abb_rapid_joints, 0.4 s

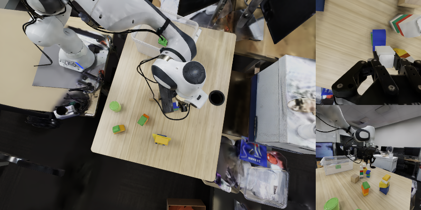R joints -11 26 -14 -98 9 125 -43, 617 -259 122, 1 0 -100, -26 97 0, 32. Camera 531 -458 876, -3 22 -98, 99 12 0
MoveAbsJ [-11.0,26.2,-13.8,-97.8,9.3,124.5,-42.7], vmax, fine, tool0;
g_MoveTo 32.0;

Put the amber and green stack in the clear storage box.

MoveAbsJ [-5.6,17.1,-14.2,-101.2,5.8,118.5,-30.4], vmax, fine, tool0;
g_MoveTo 0.4;
